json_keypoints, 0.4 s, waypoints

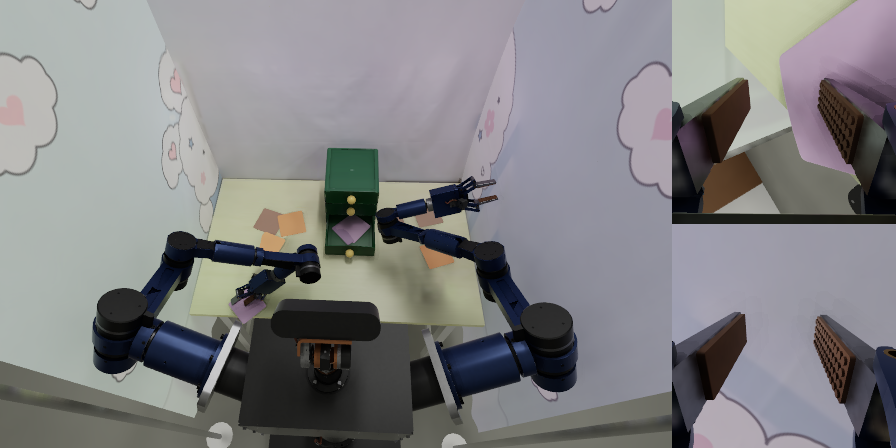R 526 -457 342, 12 -95 27, -45 -30 -84, 46. L 261 330 34, -27 72 -64, 23 -59 -77, 45. Camera -187 -29 1282, 52 3 -85, 4 -100 -1
{"right": {"points": [510.9, -342.9, 309.4, 540.7, -447.6, 369.8, 511.1, -467.2, 314.6]}, "left": {"points": [293.3, 243.4, 110.3, 268.9, 310.8, 8.6, 253.9, 349.5, 58.8]}}

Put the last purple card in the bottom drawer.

{"right": {"points": [510.8, -342.9, 309.4, 540.4, -447.6, 369.6, 511.1, -467.1, 314.8]}, "left": {"points": [289.1, 242.2, 110.2, 264.7, 309.7, 8.6, 249.7, 348.4, 58.8]}}
